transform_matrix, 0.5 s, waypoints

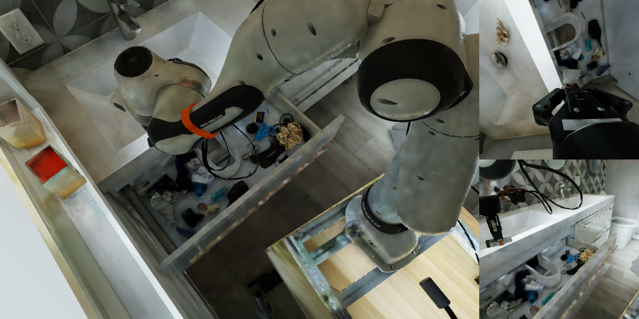R 454 421 41, 14 -1 -99, -98 15 -14, 12. Camera -33 451 789, 39 -22 -89, -49 -87 0
matrix: -0.155 -0.978 0.141 0.454 -0.988 0.155 -0.009 0.421 -0.013 -0.141 -0.990 0.041; gripper: 0.012

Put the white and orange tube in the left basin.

matrix: -0.214 -0.973 0.084 0.615 -0.977 0.213 -0.024 0.400 0.005 -0.087 -0.996 0.032; gripper: 0.000
